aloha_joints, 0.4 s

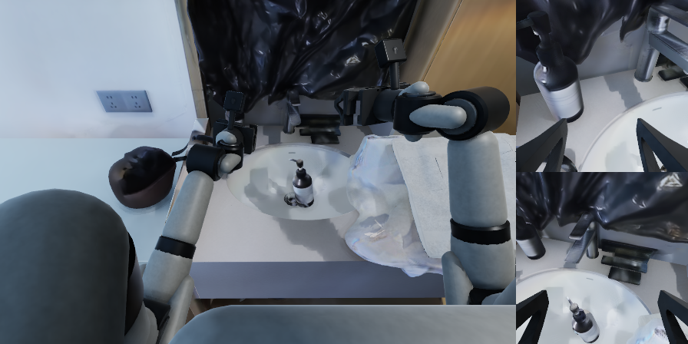R joints -3 19 7 -146 41 76 12, 563 -158 254, 87 25 -42, 27 -96 -1, 90. L joints 1 11 -12 -120 9 43 0, 640 95 126, 91 -26 -34, -28 -96 -1, 57. Torso joints 648. Base. Camera 65 59 538, 70 0 -71, 0 -100 0
[0.019, 0.192, -0.202, -2.086, 0.161, 0.743, -0.007, 0.63, -0.057, 0.332, 0.118, -2.547, 0.720, 1.328, 0.210, 0.99, 0.648, 0.000, 0.000, 0.000]

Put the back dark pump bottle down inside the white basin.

[-0.020, 0.141, -0.128, -2.029, 0.137, 0.739, -0.039, 0.64, -0.057, 0.332, 0.118, -2.547, 0.720, 1.328, 0.210, 0.99, 0.648, 0.000, 0.000, 0.000]
